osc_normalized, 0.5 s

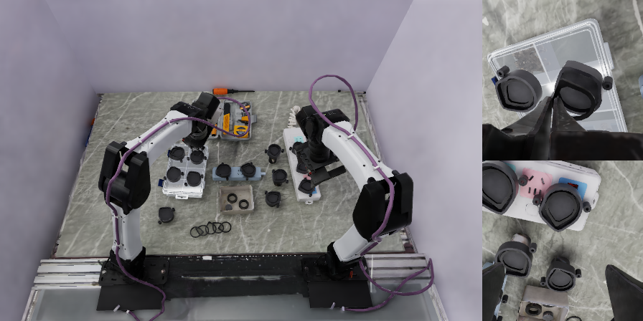R 268 -235 140, 7 -24 -97, -95 -31 1, 88. L 397 139 105, 42 8 -90, -41 -87 -27, 3. Camera -185 -1 953, 52 -2 -85, -2 -100 1

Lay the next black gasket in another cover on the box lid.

[0.000, 0.000, 0.000, 0.000, 0.000, 0.000, -0.99, -0.002, -0.001, -0.067, 0.000, 0.000, 0.000, 1.00]
